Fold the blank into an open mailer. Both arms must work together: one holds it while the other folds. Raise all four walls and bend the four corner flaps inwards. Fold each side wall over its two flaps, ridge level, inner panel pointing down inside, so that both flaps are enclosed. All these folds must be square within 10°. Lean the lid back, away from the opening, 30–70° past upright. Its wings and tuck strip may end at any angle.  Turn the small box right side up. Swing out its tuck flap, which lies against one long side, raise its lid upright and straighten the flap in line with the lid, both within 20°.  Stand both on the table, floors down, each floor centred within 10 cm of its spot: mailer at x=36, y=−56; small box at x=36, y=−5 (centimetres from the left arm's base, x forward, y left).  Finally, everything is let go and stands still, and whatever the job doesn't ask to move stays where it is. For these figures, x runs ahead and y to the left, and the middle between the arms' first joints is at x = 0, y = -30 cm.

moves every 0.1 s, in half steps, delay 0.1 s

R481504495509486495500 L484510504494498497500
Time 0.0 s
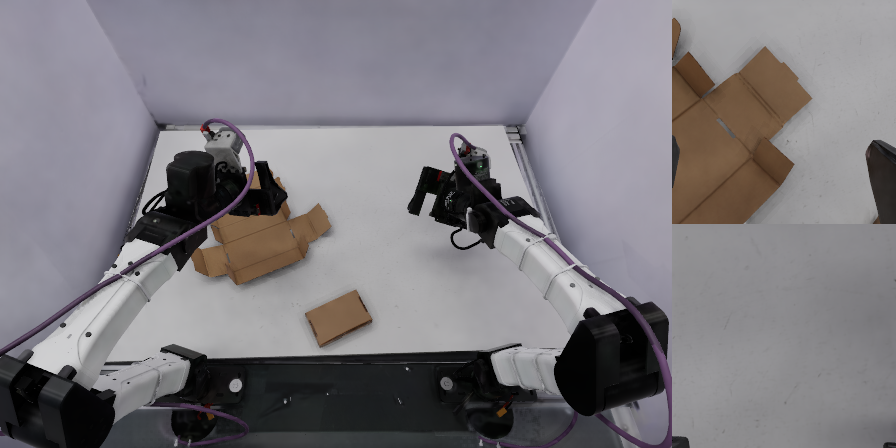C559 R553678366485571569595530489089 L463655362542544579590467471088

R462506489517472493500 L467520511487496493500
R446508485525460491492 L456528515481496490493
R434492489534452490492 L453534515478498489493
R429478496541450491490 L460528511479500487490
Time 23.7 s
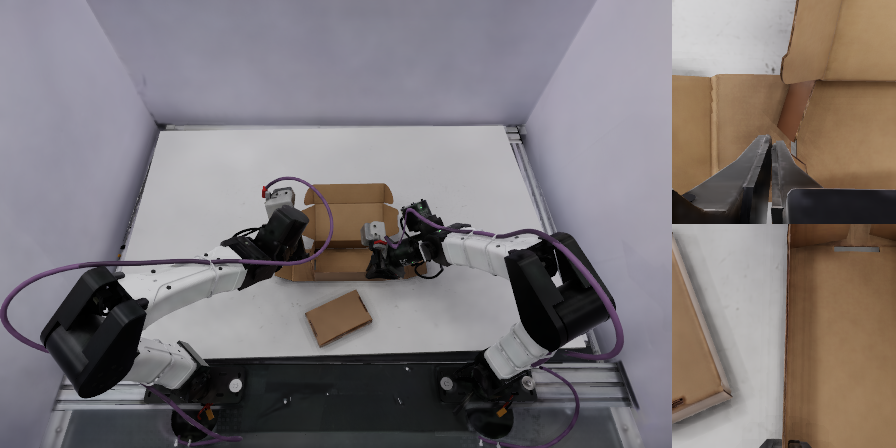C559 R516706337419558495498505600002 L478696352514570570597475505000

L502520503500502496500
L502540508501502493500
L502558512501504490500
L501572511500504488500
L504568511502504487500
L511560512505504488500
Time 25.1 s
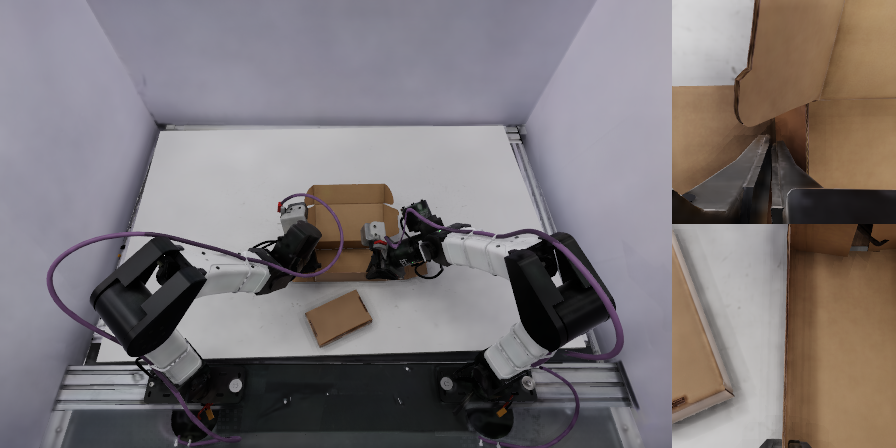C559 R516707337419559495498506600002 L484712353518570569596472504000

L478486501499500503500
L454478496496502509500
L446452493495502507500
L446426493497504506500
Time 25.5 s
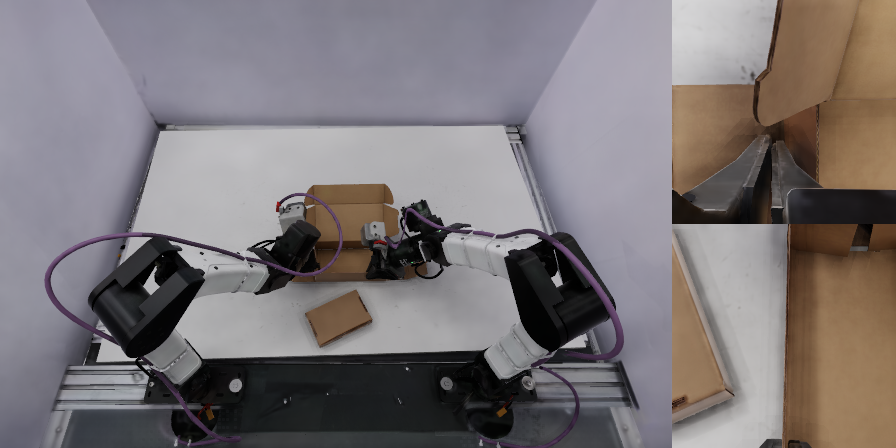C559 R516707337419559495498506600002 L481711353515571569596474506000

L450432489498508492514
L453452485496510481509
L446484477492510470515
L447510466489514465505
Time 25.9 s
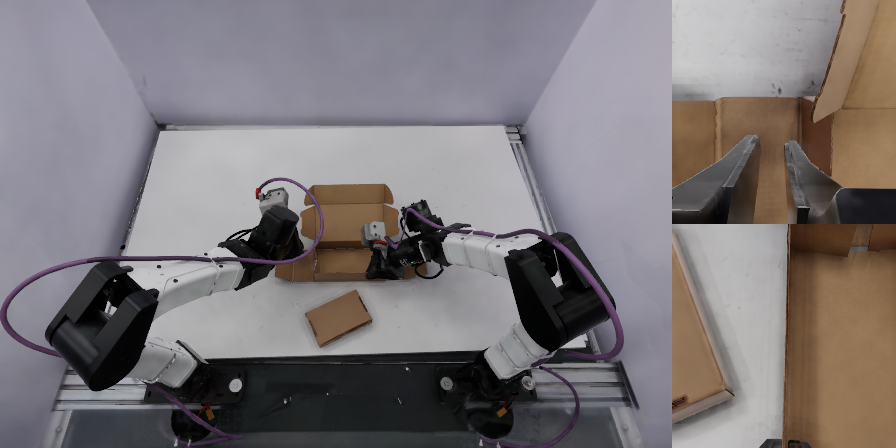C559 R516707337419559495498506600002 L473700355519568570594466507010

L455512465490516457514
L469500474496518452510
L479498482501518453520
L484506484506520458514
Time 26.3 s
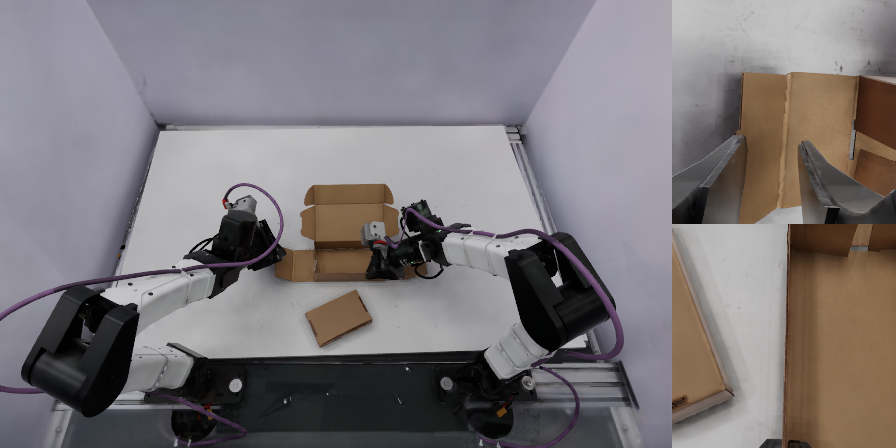C559 R516707337419559495498506600002 L462704351530569566586450513027

L499504487509520470510
L517506490510520481500
L534508495510520490500
L529508495508516493500
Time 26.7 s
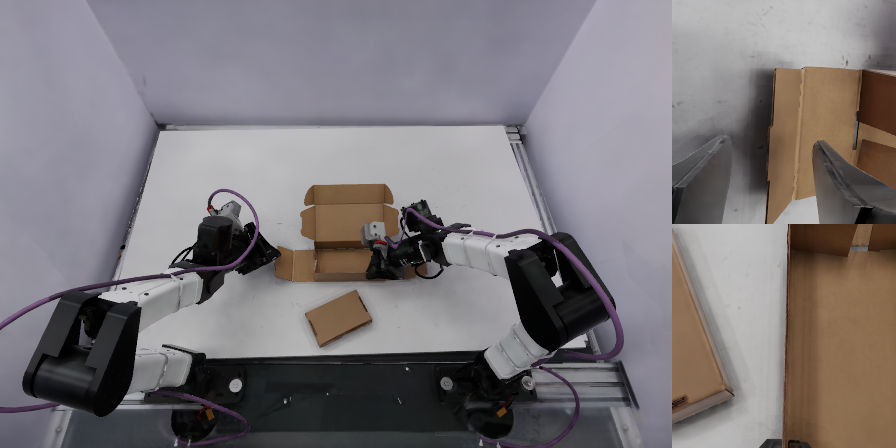C559 R516707337419559495498506600002 L460705351539564566580441510037

L529514491504514495500
L527510492505510497500
L527512492505510497500
L519512489504508495500
